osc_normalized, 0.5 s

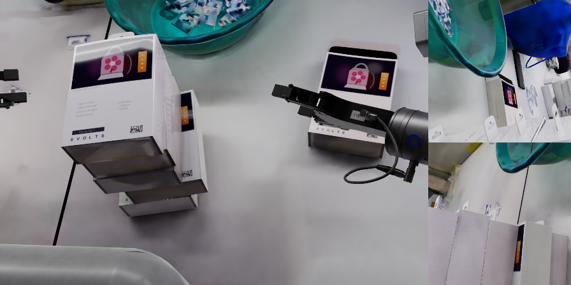R 381 -168 181, 45 85 -27, 18 -39 -90, 70. L 409 248 199, 28 -90 -33, -18 -39 90, 70. Camera 7 -196 751, 47 20 -86, 9 -98 -18

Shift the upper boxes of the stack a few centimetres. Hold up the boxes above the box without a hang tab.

[0.030, 0.554, -0.184, 0.539, 0.272, 0.056, -1.00, -0.353, -0.358, -0.158, -0.558, 0.220, 0.025, -1.00]
